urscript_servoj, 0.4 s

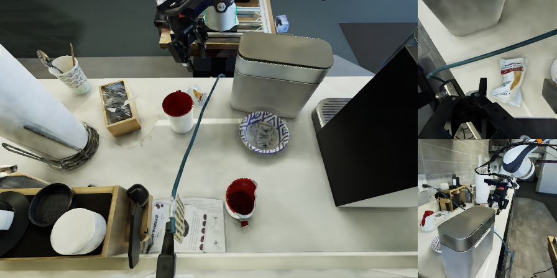R joints 28 -6 -41 -138 25 139 86, 507 -59 140, 18 31 -93, 88 -47 2, 69. Camera 982 5 557, -46 -3 -89, -6 100 0
servoj([0.4829, -0.0964, -0.7099, -2.4154, 0.4352, 2.4227, 1.4975])
rq_move(57)

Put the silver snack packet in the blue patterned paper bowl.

servoj([0.4897, -0.1035, -0.8029, -2.5431, 0.7469, 2.5524, 1.2617])
